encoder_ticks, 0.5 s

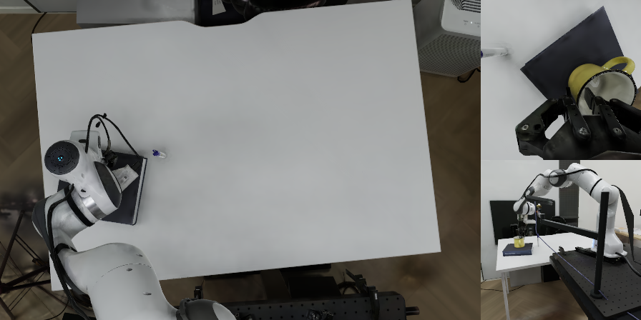R joints 40 56 -3 -78 15 133 -13, 566 455 108, -9 10 -99, -65 75 14, 27. Camera 527 79 1237, 4 -1 -100, -9 -100 1
2500,2685,2008,1157,2220,3567,1898,27

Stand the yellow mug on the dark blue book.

2498,2608,1999,1135,2211,3507,1902,55
